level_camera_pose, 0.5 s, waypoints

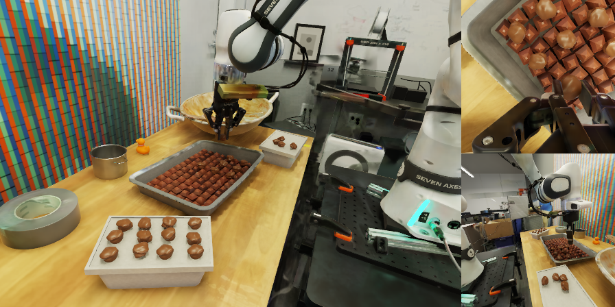R 2 305 763, -2 100 1, -90 -1 -43, 20. Camera 414, 4 43 90, 100 -9 0
R501576441498600501410499457020

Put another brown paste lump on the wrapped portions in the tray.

R491587437500600500412500453020
